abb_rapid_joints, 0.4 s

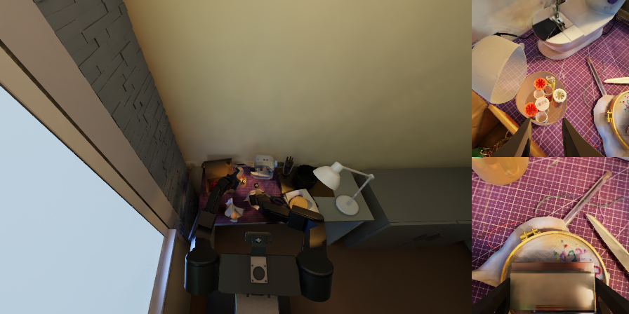R joints -48 20 80 -90 -58 -52 47, 497 -43 36, 55 15 -82, 28 -96 1, 69. L joints 35 -13 -21 76 29 -22 -57, 585 86 115, 58 -48 -65, -64 -77 0, 27. Camera -95 61 1216, 63 3 -78, 3 -100 -2
T_ROB_R: MoveAbsJ [-48.4,20.2,80.0,-90.3,-57.7,-51.8,47.1], vmax, fine, tool0;
T_ROB_R: g_MoveTo 68.9;
T_ROB_L: MoveAbsJ [34.8,-12.7,-20.9,75.5,28.8,-21.6,-56.9], vmax, fine, tool0;
T_ROB_L: g_MoveTo 27.1;

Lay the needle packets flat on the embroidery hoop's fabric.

T_ROB_R: MoveAbsJ [-48.7,19.9,79.8,-89.6,-58.0,-51.8,47.6], vmax, fine, tool0;
T_ROB_R: g_MoveTo 83.9;
T_ROB_L: MoveAbsJ [39.3,-8.1,-24.2,63.3,24.4,-22.0,-48.7], vmax, fine, tool0;
T_ROB_L: g_MoveTo 27.9;
